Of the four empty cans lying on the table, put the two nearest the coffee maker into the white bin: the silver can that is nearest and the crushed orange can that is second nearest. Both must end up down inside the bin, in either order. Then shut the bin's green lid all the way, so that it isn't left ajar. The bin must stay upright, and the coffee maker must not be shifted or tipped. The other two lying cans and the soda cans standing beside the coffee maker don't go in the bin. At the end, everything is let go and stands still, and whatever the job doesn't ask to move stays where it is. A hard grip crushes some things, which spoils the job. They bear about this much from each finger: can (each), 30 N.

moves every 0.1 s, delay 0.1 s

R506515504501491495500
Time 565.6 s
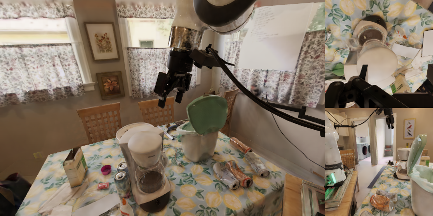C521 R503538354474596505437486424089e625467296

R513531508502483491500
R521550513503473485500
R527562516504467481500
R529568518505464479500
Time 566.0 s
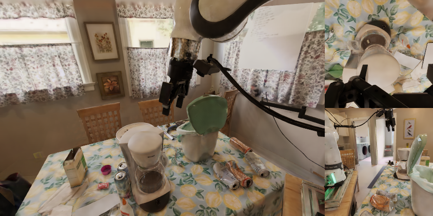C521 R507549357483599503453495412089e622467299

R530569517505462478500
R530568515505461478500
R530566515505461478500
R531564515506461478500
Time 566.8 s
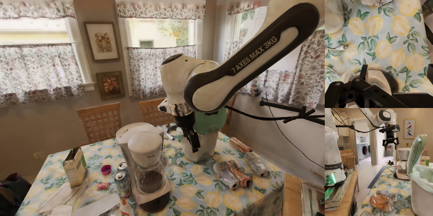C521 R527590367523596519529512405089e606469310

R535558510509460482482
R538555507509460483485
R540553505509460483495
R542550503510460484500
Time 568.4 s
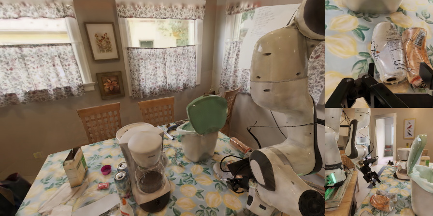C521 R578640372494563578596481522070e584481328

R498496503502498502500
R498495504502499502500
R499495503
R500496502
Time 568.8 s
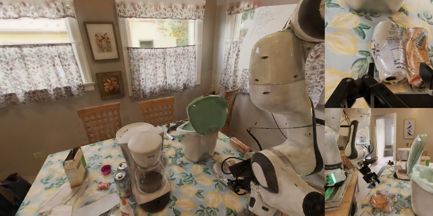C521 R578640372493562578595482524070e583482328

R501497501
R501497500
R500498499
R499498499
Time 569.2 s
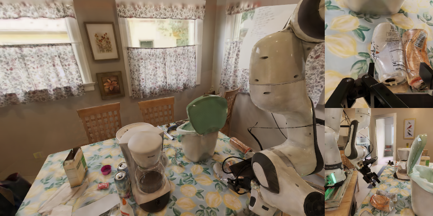C521 R578640373492562578596482523070e583482328

R499498499
R499498500
R499498500
R500498500
hold
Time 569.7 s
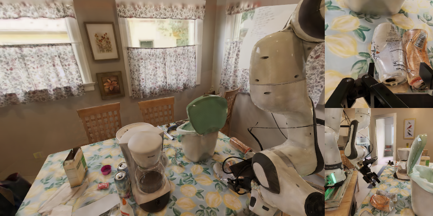C521 R578639373492561579596483524070e583482328

hold
hold
hold
hold
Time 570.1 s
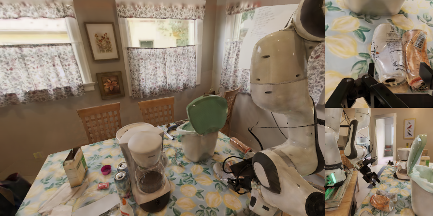C521 R578639373492561579596483523070e583481328

hold
R500503502
R500506503
R500508504
R499511505
R499513506
R499516506
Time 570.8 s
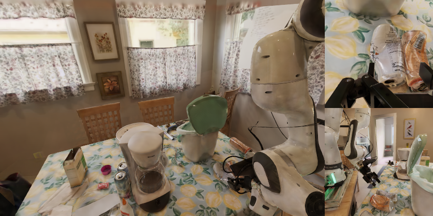C521 R578639373492561579596483524070e583482328

R499518507
R499520507
R499521508
R499520507
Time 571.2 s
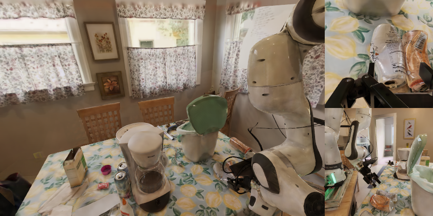C521 R578641374491561579596483524070e581483330

R499521507
R499521507
R499521507
R500522507
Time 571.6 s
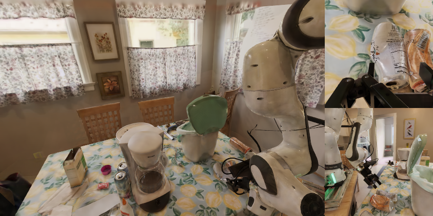C521 R578643376491561579596483524070e578486332

R500521507e481520511
R500521506e481520510
R498521505
R496522503
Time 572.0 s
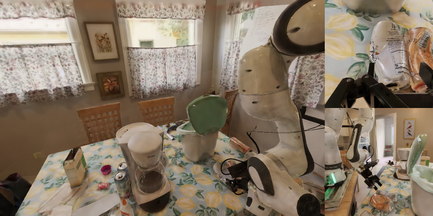C521 R578646377492561579596483523070e576488333

R496523503
R497521503
R497522502
R497522501
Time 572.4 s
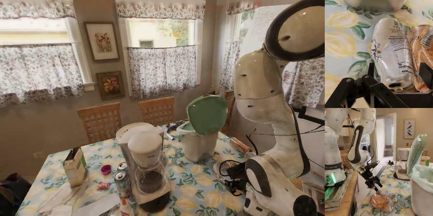C521 R577648378492561579596482523070e573491334

R496522501
R495523500
R495522500
R496519499
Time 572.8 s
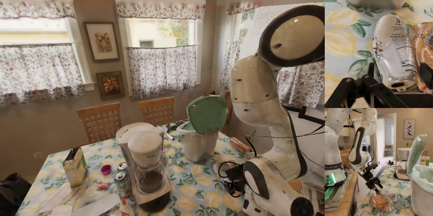C521 R577651378492561579596482523070e571493335

R497516499
R498514498
R498513498
R498512498
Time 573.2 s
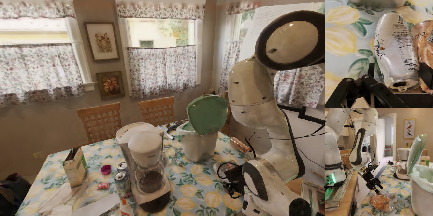C521 R577652378492561579596482523070e570495336

R498512498
R498509498
R499506499
R500502500
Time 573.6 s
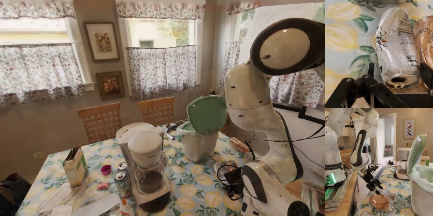C521 R576655378492561579596482524070e568497337

hold
R500497501
R500497501
R500497501
R500497501
R500497501
R500497501
R500497500
R500497500
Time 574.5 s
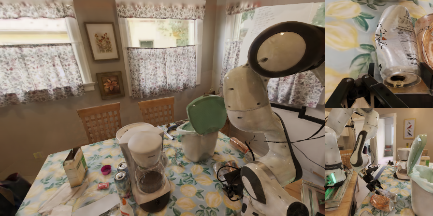C521 R576655378492561579596482523070e568498337

R500498500
R500498499
R501499499
R501499498
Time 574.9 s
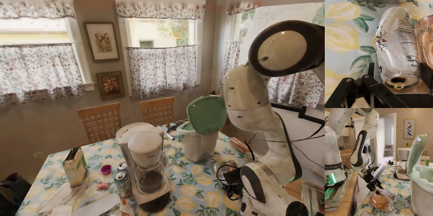C521 R576655378492561579596483523070e568498337

R502499498
R502499498
hold
hold
hold
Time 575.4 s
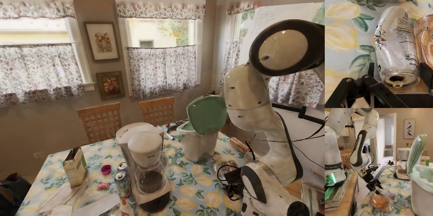C521 R576655378492561579596483523070e568498337

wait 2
R499501501500500500494
R499501501500500500494
R499501500
R500501500
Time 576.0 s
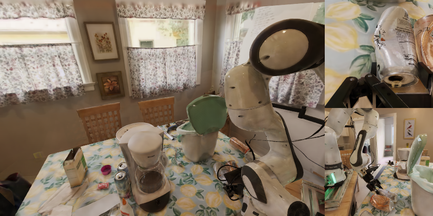C521 R576655378492561579596483523064e568497337

R500501500500500500496
R500501501
hold
hold
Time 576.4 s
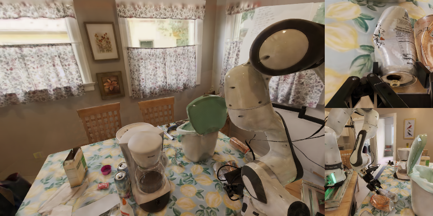C521 R576655378492561579596483523060e568497337

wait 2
R500501501500500500505
R500501501500500500505
hold
R500500500
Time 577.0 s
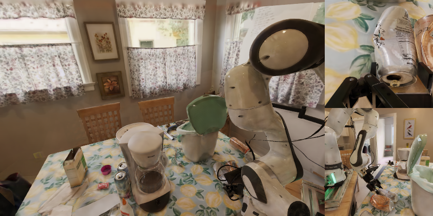C521 R576655378492561579596483524065e568497337

R500500500500500500493
R500501500500500500493
R500501500500500500495
hold
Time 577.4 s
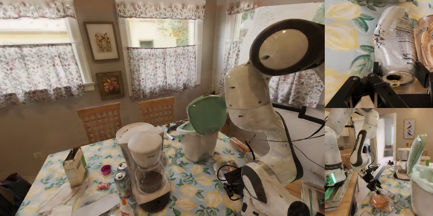C521 R576655378492561579596483523058e569497337

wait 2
R488488501498501500500
R476476502495501500500
R459459504492503500500
R449443506490504501500
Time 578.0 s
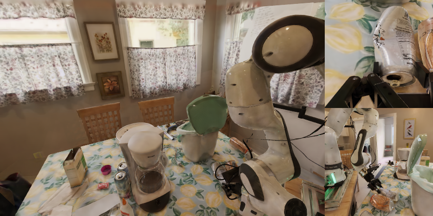C521 R571652378492564576595483524058e573492335

R443432508489505501500
R442427508488505502500
R444426508487505502500
R446428509486504502500
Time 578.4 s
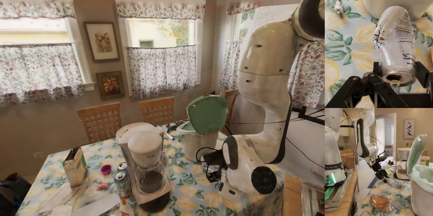C521 R553634382495572569597486521058e587479326

R447431511486504502500
R447433512486504502500
R448435515486504501500
R448437516486503501500
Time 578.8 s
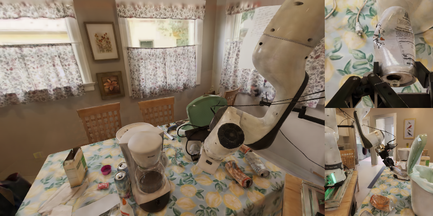C521 R537614386499580559598488518058e600472319

R449438520485503501500
R449440522485503501500
R450442526484504500500
R453444530484505498500
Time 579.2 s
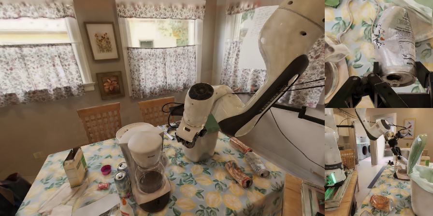C521 R523594395499588547599493515058e604470316

R456446535483506496500
R457450539481506496500
R461458545479507495500
R465465550478507494500
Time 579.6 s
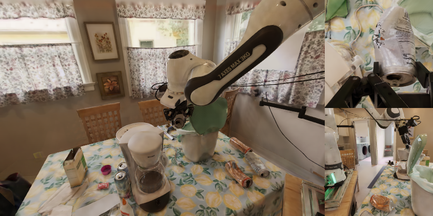C521 R513574407503595533599493510058e601472319

R472478548479506494500
R477487543480505494500
R480499527485503496500
R481506513490502497500
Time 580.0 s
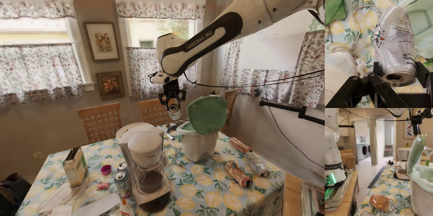C521 R511565422509598517599490505058e592477328

R483509501493501498500
R486509493494500499500
R488507491495500500500
R490506490495500500500
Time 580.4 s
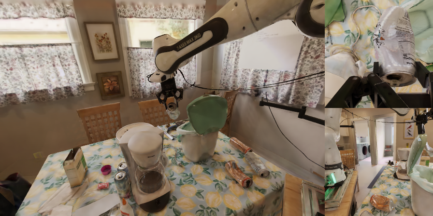C521 R509566424510599514599489505058e588481332

R492505492496500500500
R494504495
R497503498
hold
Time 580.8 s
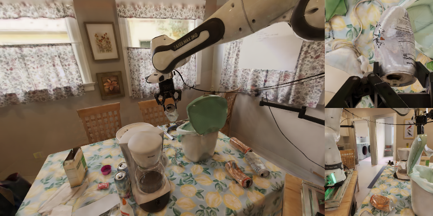C521 R506567422510599510599489505058e586482333

hold
hold
R502499500
R502499500
R502499500
R502499500
R502499500
R502499500
R502499500
R502499500
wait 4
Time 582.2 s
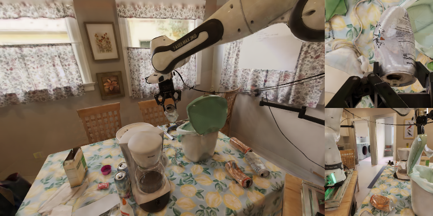C521 R507567422510599510599489505058e586482333

hold
hold
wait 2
R511505508492503497500
R520509518485506494500
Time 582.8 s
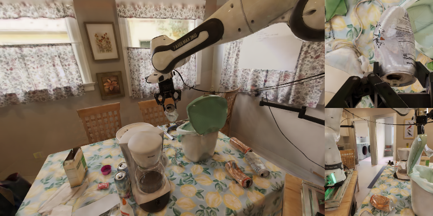C521 R508567421511599509599488505058e586483335

R528514530479508492500
R529519541476508492500
R533531546475508494500
R536541547474508496500
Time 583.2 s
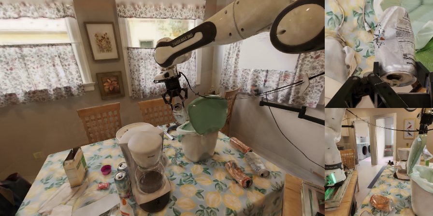C521 R521569427519597484598481500058e584492345

R537554543476508500500
R536562539479507504500
R528572531483505508500
R522577523485503510500
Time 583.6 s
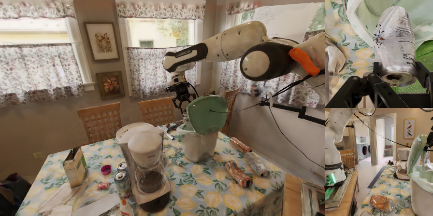C521 R536585437515590460598482497058e584509361

R515580513488501512500
R511581507490500514500
R507574502494499515500
R506566497496499514500
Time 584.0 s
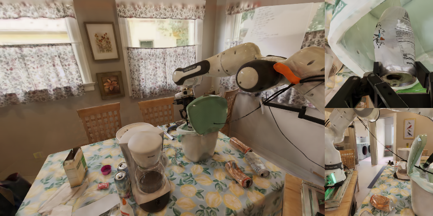C521 R542608439504585448600494499058e589519370

R505552494498499512500
R504540493499499510500
R501526495500499507500
R499515497501500504500e511496503
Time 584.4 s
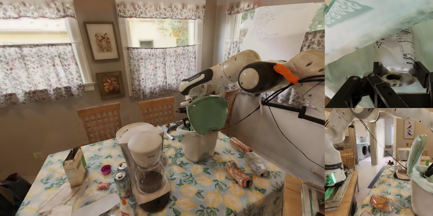C521 R545621437497583445600504501058e593520372

R498508499e509496502
R499505501
R501505502
R502505502503501499500
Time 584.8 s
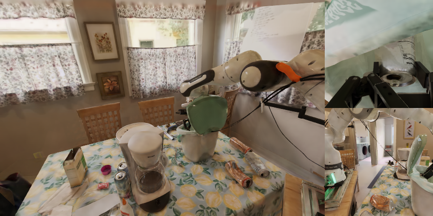C521 R543622436494583444600508501058e594520373

R502504501
R502502500
hold
hold
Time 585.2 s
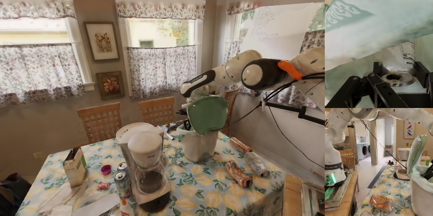C521 R544623437494584446600507501058e595519373

hold
hold
hold
hold
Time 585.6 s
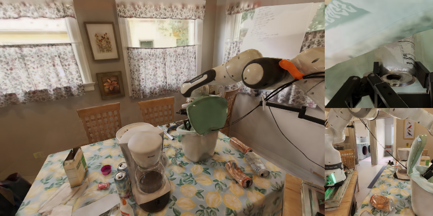C521 R544622437494584446600507500058e595519373

R500500500500500500508
R500499500500500500508
R495487505503501497506
R490474509506503493500
R477457513511505488500e490487490
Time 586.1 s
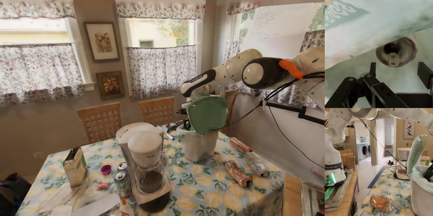C521 R544621437495585448600505498066e594517372

R465445515514506485500e481488486
R451439511517506483500
R445438507519506481500
R441442495520506480500
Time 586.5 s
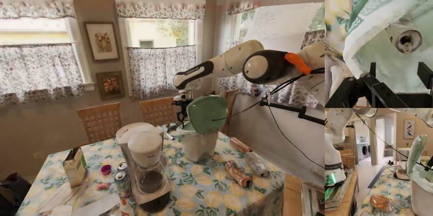C521 R531604441505593463599491491066e589512366

R441446487521506480500
R447451474523505481500
R455454464524505482500
R471460451526504485500
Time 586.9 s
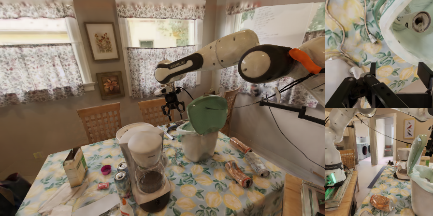C521 R511588434521597485596477483066e579506356

R486467441527503487500
R512482438527501489500
R525492452520500492500
R542504449520499494500
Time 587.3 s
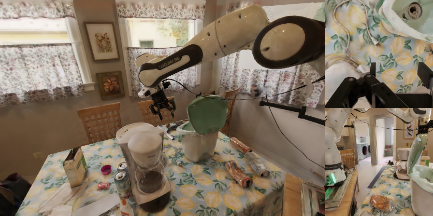C521 R503579418531594511593472475066e577493341

R559519452519497495500
R569528452521495496500
R578535452519493497500
R583541453517492497500
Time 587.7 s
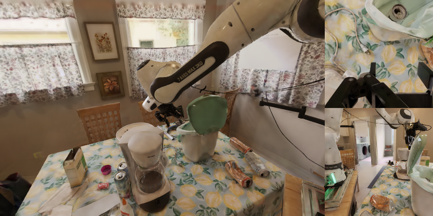C521 R517586406535588533593473473066e587480328

R585546458514491498500
R580544465513491500500
R575542471512490501514
R570541475511490502514
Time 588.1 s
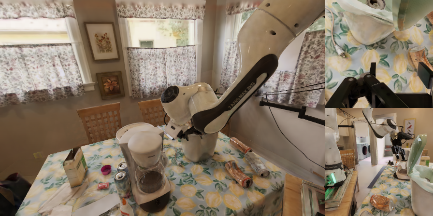C521 R541602395534581549594473480069e597473320

R566542478511490502511
R564542482510490502500
R562543485510490502500
R560543487510490502500
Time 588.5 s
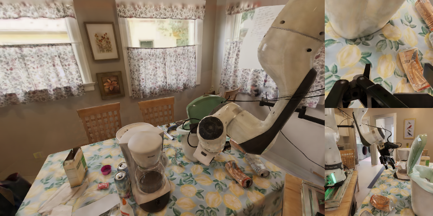C521 R562617386527574561596474489080e601471319

R558544489510490502500
R557546491509490501500
R555544494509490501500
R553542498511490500500
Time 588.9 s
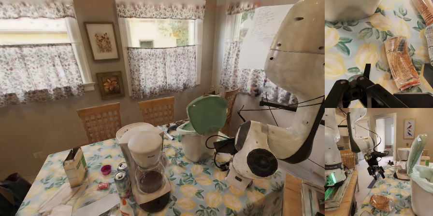C521 R582631378517570569597476500080e598474324

R542534503510492501500
R532528506509494501500
R515517512507496501500
R504509517506498501500
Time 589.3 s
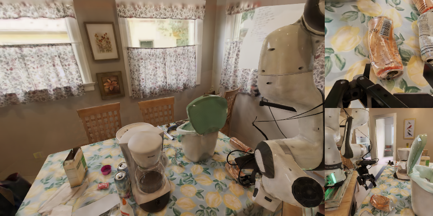C521 R596641373512567573597476507080e590480332

R496502520506499501500
R493498522506500501500
R492497523506500501500
R492497522506500501500
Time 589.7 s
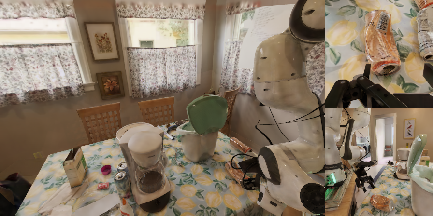C521 R597642373511566574597476507080e588482334

R493498519504500501500
R495500512
R497502506e493504500
R498502502e493503498
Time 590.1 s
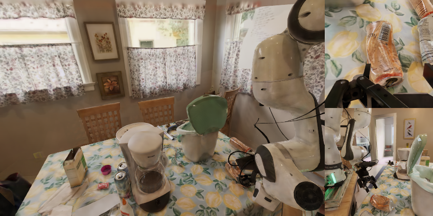C521 R596641378511563577597476506080e587482335

R499501499
R498501498
R500500498
hold
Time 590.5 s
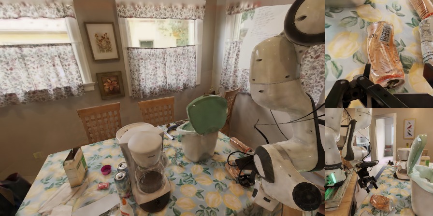C521 R595642378510563577597476507080e586483335

hold
hold
hold
hold
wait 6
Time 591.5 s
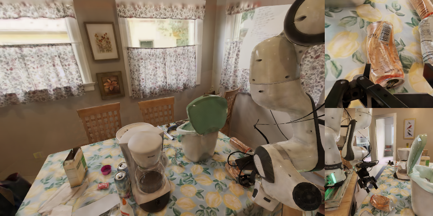C521 R595642378510563577597476506080e586483335

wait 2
R500501501
R500504501
R500507502
R500510503
R500511503
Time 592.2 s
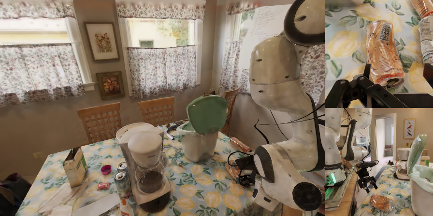C521 R596642378511564576597477506080e585483335

R500513504
R500515505
R500516506
R500516506
